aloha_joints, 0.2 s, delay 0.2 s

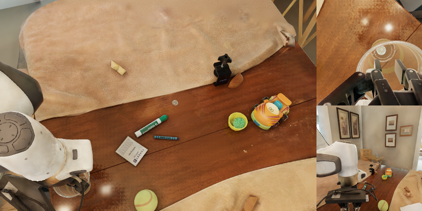R joints -6 -7 -22 -163 -6 157 -74, 323 -161 86, 0 0 -100, -80 61 0, 29. Camera 534 -313 785, 3 46 -89, 100 -6 0
[-0.105, -0.114, -0.382, -2.849, -0.103, 2.745, -1.294, 0.32]

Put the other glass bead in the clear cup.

[-0.122, -0.283, -0.347, -2.822, -0.168, 2.547, -1.216, 0.32]
